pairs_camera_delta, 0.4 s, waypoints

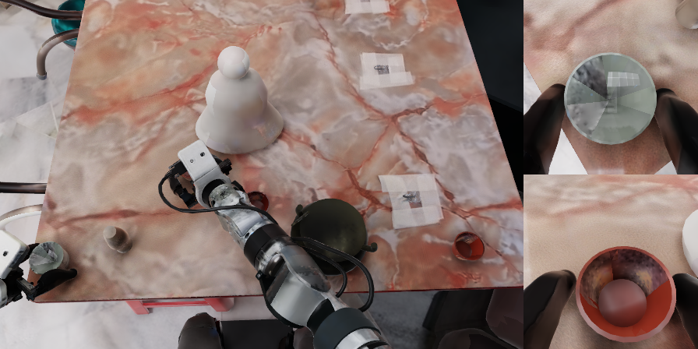R -137 -13 775, -52 -41 75, 80 -55 25, 61. L -361 149 703, 36 -17 92, 84 49 -24, 62. Camera 1059, 0 -41 -91

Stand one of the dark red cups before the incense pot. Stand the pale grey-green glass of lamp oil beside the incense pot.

R: position x=-1 y=-1 z=-1 rotation rx=+0.4 ry=-0.6 rz=+0.1 grip=-29 | L: position x=+1 y=+0 z=+0 grip=-23
